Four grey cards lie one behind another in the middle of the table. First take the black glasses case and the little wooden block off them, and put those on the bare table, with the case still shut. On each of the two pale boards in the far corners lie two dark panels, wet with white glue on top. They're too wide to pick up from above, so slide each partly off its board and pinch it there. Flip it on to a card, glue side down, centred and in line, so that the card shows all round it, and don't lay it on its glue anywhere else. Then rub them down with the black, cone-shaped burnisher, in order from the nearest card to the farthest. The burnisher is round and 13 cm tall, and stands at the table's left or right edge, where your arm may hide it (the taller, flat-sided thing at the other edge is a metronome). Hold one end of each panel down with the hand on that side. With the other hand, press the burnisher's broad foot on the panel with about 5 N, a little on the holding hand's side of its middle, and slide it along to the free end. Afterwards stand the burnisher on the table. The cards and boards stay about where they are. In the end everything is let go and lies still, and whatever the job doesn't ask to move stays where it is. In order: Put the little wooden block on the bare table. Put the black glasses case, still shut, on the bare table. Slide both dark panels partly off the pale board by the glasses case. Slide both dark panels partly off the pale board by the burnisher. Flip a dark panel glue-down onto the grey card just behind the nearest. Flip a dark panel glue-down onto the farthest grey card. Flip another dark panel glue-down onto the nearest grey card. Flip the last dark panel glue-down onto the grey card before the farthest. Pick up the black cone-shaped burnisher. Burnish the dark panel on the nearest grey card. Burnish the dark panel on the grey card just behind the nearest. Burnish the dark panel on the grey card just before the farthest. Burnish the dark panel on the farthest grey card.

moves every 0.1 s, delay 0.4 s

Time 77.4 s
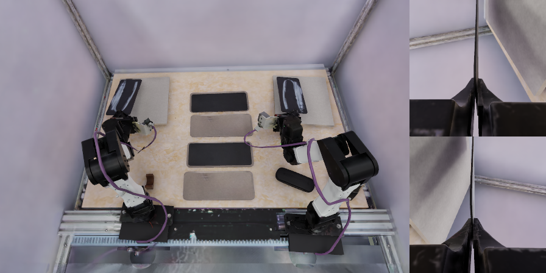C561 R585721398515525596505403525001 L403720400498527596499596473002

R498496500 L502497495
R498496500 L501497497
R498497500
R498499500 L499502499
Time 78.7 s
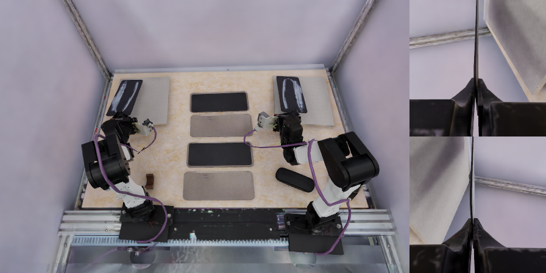C561 R585720398514524596504403524001 L404720399499527596501596473002

hold
R491508496491496510500 L513513490490503487499
R482515492483492521500 L525525480480506473499
R472491490481488538500 L539503466477508459499
R465463492482487552500 L547475458478509451499
R463448495482488559500 L556460451477510445499
R463450494479489562500 L559457447475510442499
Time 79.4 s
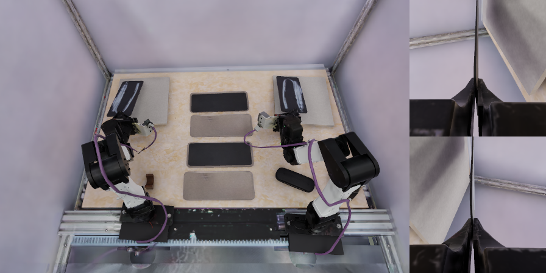C561 R584721397512529595508404528001 L406722397503532595508594468002

R462473489471487560500 L561470443469510441499
R461490485464486559500 L562482439463510440499
R463494484461486557500 L563487438460510442499
R463490485460486556500 L562485437459509444499
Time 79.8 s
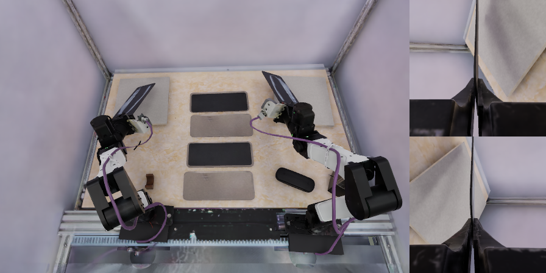C561 R575700398485531594547419534001 L416704387523535591540582458002

R463494487457487553500 L562486438458508447499
R464497486455486551500 L560488440457507448499
R465503486452487549500 L559495443454507451499
R467505485450487547500 L557497446453506453499
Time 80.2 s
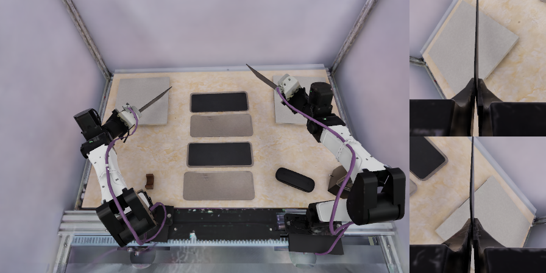C561 R568693397461538584572456554001 L427695375544541580565547440002

R468510485447487543500 L556501449452506456499
R469512485445486541500 L555504451452505459499
R471517483443486537500 L556509454450505462499
R473520481440486535500 L555516455448505464499
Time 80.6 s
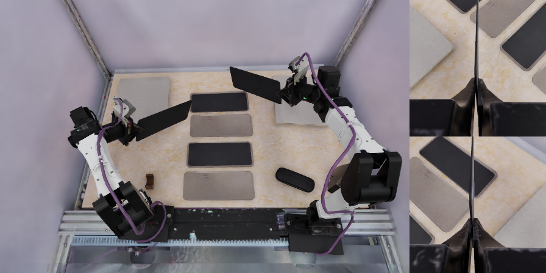C561 R560692398436542565574511566001 L439693361566545561570492429002

R475523480439486531500 L555523456445505467499
R475523481438486528500 L553527459445505471499
R477524488445487523500 L548530462450506477499
R476524492452488520500 L543533467456507482499
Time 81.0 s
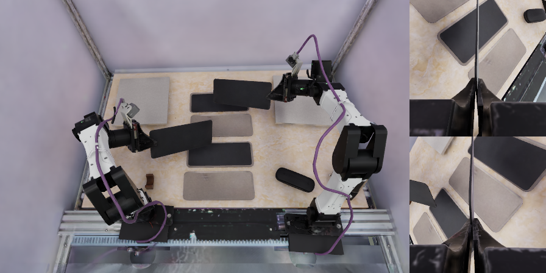C561 R551700399416541534553567551001 L455699348585541533553436444002

R480521491466491516500 L530529478469504487499
R487517491478494513500 L519525487480502490499
R494506488486497511500 L510514496489499493499
R497498492491499510500 L506507498492498494499
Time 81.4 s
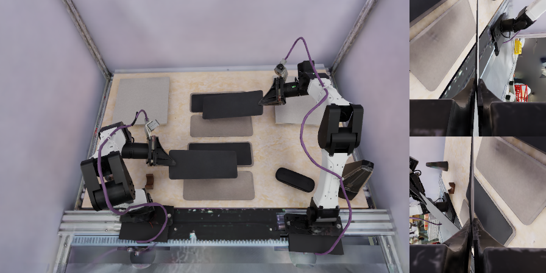C561 R546712401408537510539590520001 L468711335594533508534409477002

R498491494493499510500 L505499498494498495499
R498491494493499510500 L505494498494498495499
R498491493493499510500 L505492498494499495499
R498491494493499509500 L505491497494499494499
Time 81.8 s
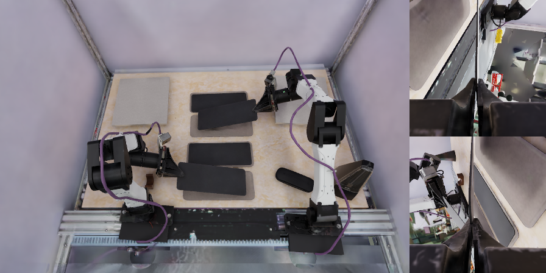C561 R542722400406534499534594504001 L473721330596529497529404496002

R498490494493499509500 L505491497494499494499
R498490494493499509500 L505490497494499494499
R498490494493499508500 L504491496495499495499
R499490495495500507500 L503492496496500497499
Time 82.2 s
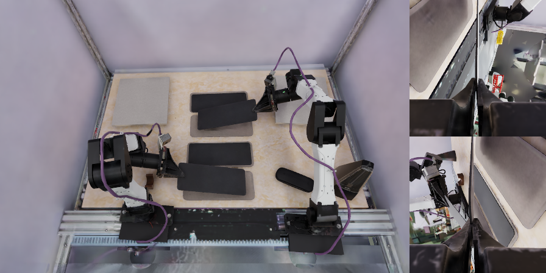C561 R542722401406534499534594504001 L473722330596529498529404495002

R500490497497500505500 L502495497498500498499
R500492498499500504500 L501498498
R501495499
R501498500
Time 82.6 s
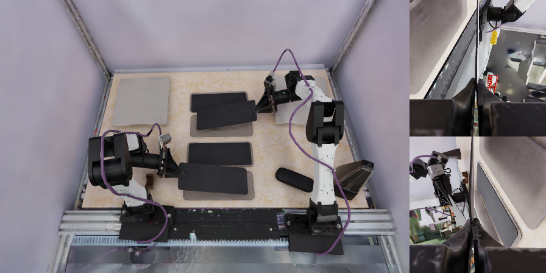C561 R542722399404529496529596500001 L474721330597525498525403500002

R502499501
R502500502
hold
hold
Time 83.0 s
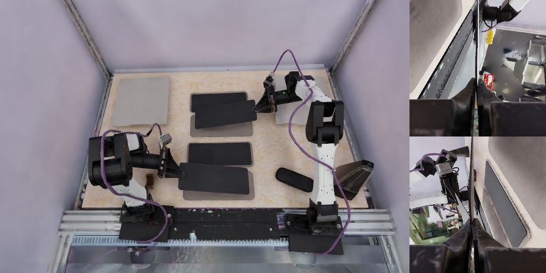C561 R541720399403525495525597499001 L475720329597523497523403501002

hold
hold
hold
hold
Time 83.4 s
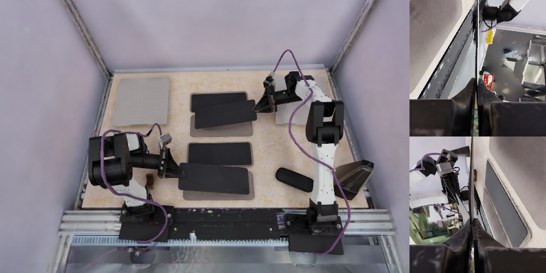C561 R541720399403525495525597499001 L475720329597523497523403501002

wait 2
R500505500 L499505502501500501499
R500508500501500499500 L499510504503500501499
R501514500 L499516504503500501499
R501521500 L499521504503500501499
R502527499 L499522503
R502532497 L499522503502499501499
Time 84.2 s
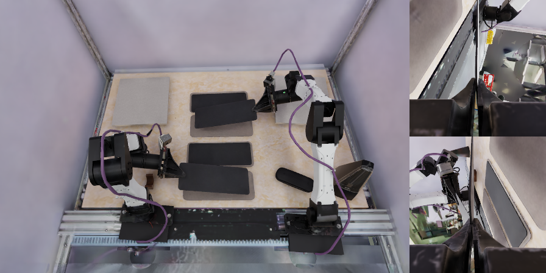C561 R541719399403525496525597500001 L475720330597523497523403500002

R502531496497500499500 L500517502501500501499
R502526496497500499500 L500513502
R502519497 L500507502
R502514497 L499504502
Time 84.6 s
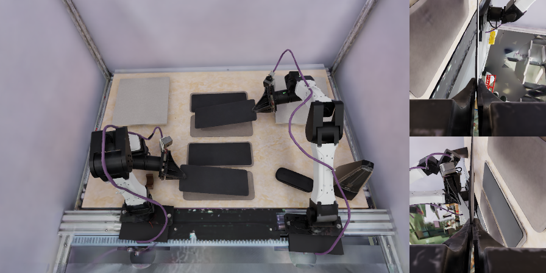C561 R541722399403525496525597502001 L475726330597523497523403501002

R501512497 L500502501
R501511497
R501511497
R501511497
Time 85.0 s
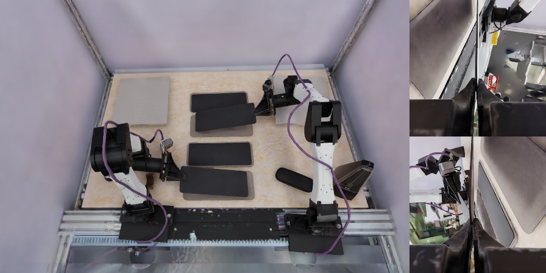C561 R541726399403525495525597501001 L475729330597524498524403500002

R501510497
R501508498
R501505499
R501502500
